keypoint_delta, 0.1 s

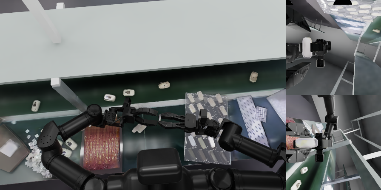R 82 961 222, -98 9 15, 17 29 94, 28. L 70 964 228, 98 -9 -15, -5 -96 29, 87. Camera 1265, -1 94 35, 100 1 0

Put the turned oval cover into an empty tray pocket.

R504500499502503510499498493 L496501501500496502500504500
